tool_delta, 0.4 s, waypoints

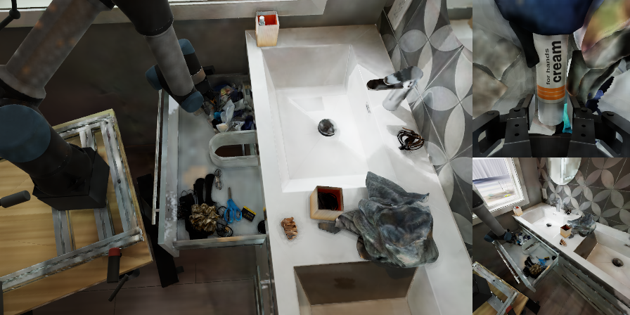R -95 1021 735, 32 91 -27, 92 -37 -15, 35. Camera 794, 0 89 45, 100 0 0

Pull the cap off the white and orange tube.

R500500500500500499465
